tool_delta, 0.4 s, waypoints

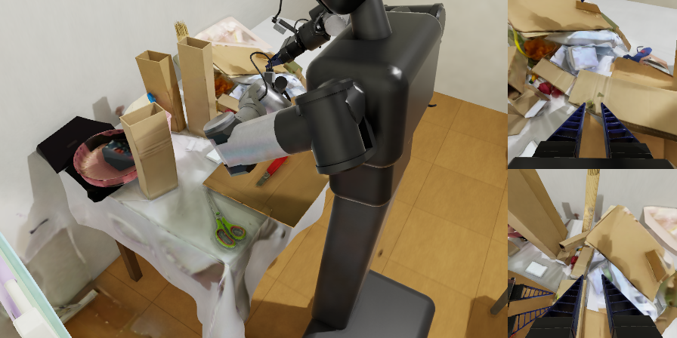R 52 731 1287, -78 59 18, 26 4 97, 36. L 52 837 1150, 4 64 77, 100 0 -6, 31. Camera 928, 0 70 72, 100 0 0

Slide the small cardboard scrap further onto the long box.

R500500500500500500499 L491492523500500500501
